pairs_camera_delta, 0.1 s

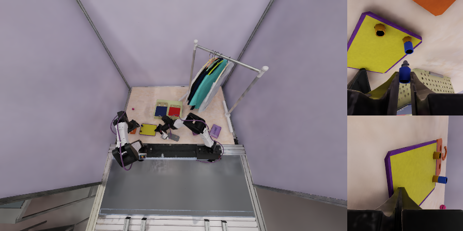R -174 151 995, -79 57 22, -54 -50 -68, 0. L -329 95 930, 1 28 96, -53 -81 24, 15. Camera 962, -3 -47 -88

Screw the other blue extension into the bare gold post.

R: position x=+4 y=+4 z=+5 rotation rx=-0.5 ry=+2.0 rz=-0.4 | L: position x=+3 y=+31 z=+7 rotation rx=-5.3 ry=-2.1 rz=-15.5 grip=-15
